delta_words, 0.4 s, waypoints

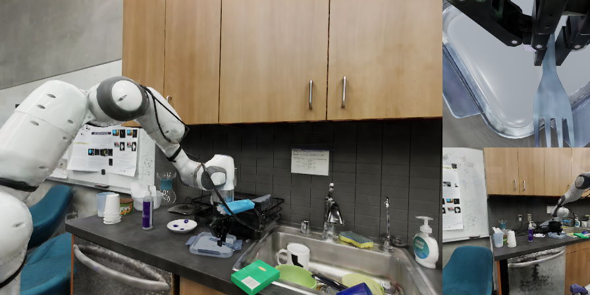R 10 380 844, 0 100 0, 72 0 70, 16. Camera 400, 0 1 100, 100 -2 0

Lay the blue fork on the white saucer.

R left 49 up 47 away 38 tipaway 3 close 16
